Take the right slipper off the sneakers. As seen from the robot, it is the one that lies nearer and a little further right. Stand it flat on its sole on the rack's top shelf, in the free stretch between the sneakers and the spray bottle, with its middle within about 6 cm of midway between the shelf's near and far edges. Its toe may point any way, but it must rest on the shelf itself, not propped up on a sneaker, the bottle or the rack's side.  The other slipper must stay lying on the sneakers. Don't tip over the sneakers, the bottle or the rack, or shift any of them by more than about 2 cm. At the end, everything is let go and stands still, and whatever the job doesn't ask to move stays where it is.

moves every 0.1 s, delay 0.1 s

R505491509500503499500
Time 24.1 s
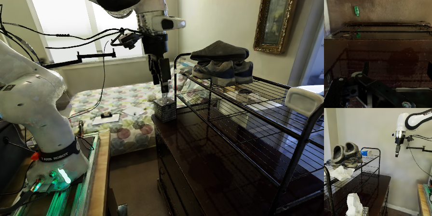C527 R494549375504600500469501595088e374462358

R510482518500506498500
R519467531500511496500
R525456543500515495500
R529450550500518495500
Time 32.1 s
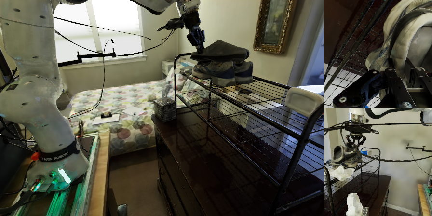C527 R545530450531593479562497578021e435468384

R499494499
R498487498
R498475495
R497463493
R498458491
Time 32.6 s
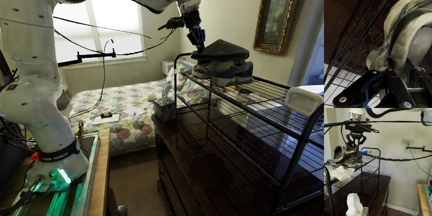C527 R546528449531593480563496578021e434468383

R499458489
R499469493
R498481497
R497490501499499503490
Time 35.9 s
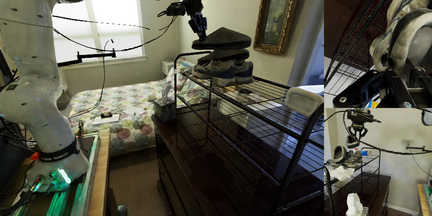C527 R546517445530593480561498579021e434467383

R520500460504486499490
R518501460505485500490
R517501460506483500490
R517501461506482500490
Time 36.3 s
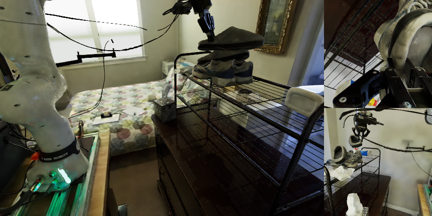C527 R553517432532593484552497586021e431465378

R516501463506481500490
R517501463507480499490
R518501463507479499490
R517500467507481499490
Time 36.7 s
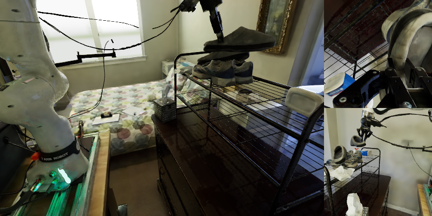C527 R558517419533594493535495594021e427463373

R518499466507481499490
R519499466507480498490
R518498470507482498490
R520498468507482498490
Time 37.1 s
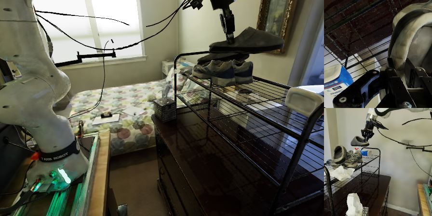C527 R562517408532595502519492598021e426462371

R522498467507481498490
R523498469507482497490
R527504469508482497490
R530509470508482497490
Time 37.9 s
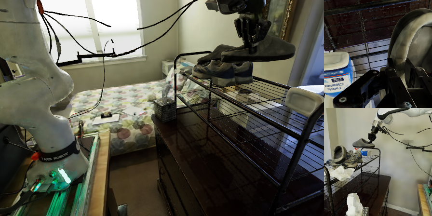C527 R569524384527594521481484597021e431464364

R525526495506490497490
R523527500506494496490
R521530503505497496490
R518534504504499496490
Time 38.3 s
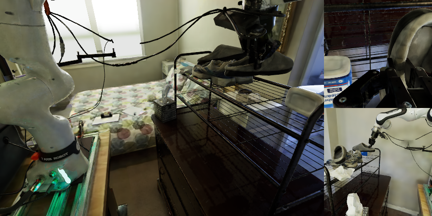C527 R573535381523594526472481594021e437467362

R515530504504500497490
R513528504504500497490
R512523504504500497490
R511520504503501496490
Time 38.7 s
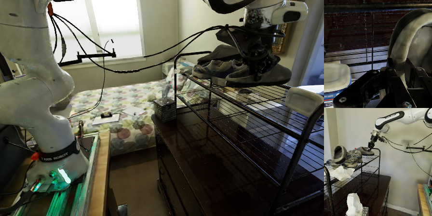C527 R574544381523594526470481594021e440469361

R511518504503501496490
R511515504503501496490
R510510504503501497490
R511508504504501497490
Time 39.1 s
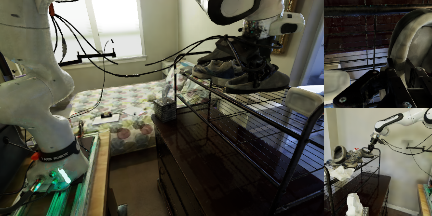C527 R575550381523594527470481593021e441469361

R511508503504501497490
R511509503503501496490
R511510503503501496490
R511509503503501496490
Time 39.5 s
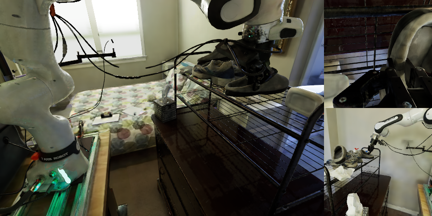C527 R575553381523594527470481593021e442470361

R510506503503501497490
R509505503503501497490
R509505503503501497490
R509505503503501498490
R509505503503501498490
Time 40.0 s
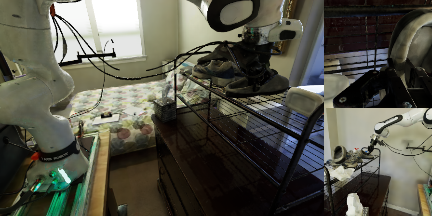C527 R576554381524593527469481593021e442470361

R508504502502501498490
R506503500
R503502499
R502501499
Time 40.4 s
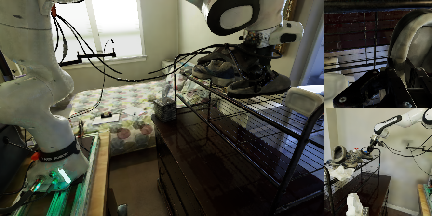C527 R577554382526592529470479593021e443470361

hold
hold
hold
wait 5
R501501499500500500530
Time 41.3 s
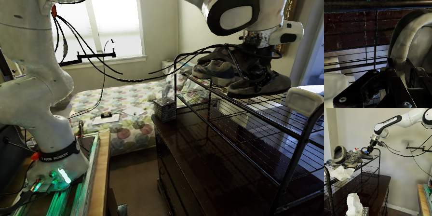C527 R577554382526592529470479593021e443471361

R501501499500500500530
R500501499500500500529
R500499500500500500520
R499495502500500500510
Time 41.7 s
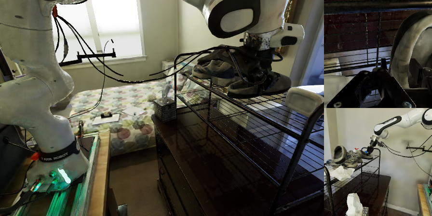C527 R578556381526592529470479593046e444471361

R499494502
R498494502
R497496501
R496498501
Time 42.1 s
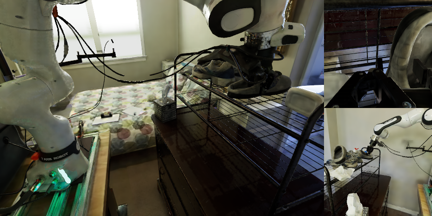C527 R579555382526592529470479593051e444471361

R496499500
R496499500
R496499500
R493488497
R489477493
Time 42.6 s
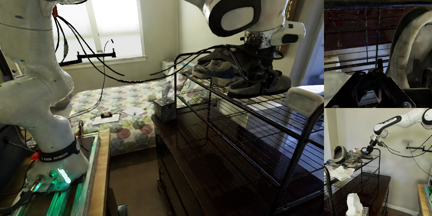C527 R579555382527592529470479593051e443471361

R482460487
R476447482
R464444483
R454446487
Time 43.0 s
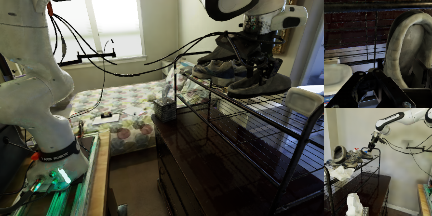C527 R574544379526592528470480593051e438467361

R453457492
R453468494
R466485496
R479497497
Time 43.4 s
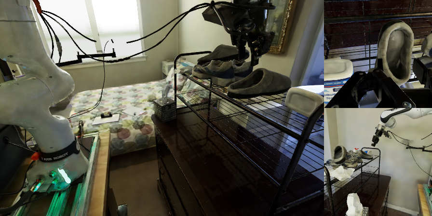C527 R563528377526592528470480593051e426462363

R489505497
R494508497
R497507497
R498504497
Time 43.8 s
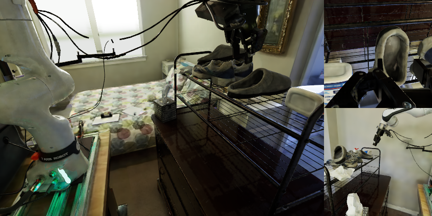C527 R559527377526593528471480594051e422461364

R499502498
hold
hold
hold
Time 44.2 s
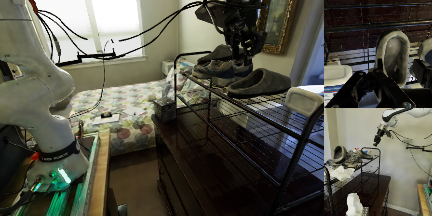C527 R559529376525592529470479593051e422461364

hold
hold
hold
hold
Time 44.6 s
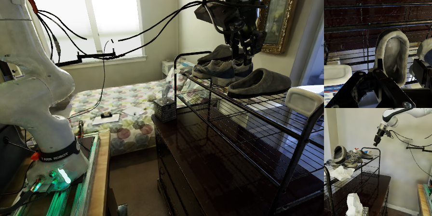C527 R558528376526592529470479593051e421461364

hold
hold
hold
hold
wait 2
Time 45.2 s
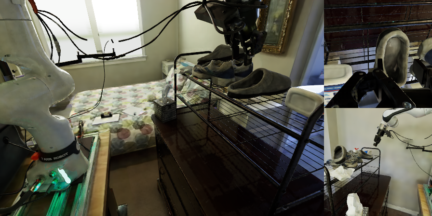C527 R559528376526592529470479593051e421461364

hold
hold
hold
hold
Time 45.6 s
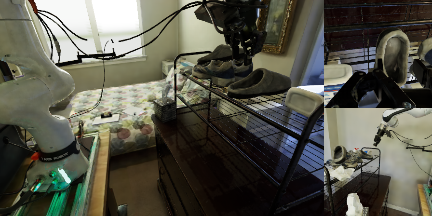C527 R559528376526592529470479593051e421461364

hold
hold
hold
hold
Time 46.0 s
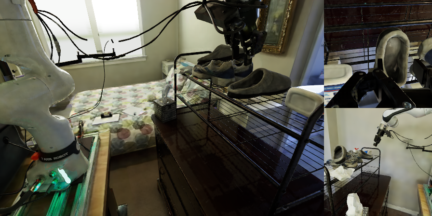C527 R559528376526592529470479593051e421461364

done
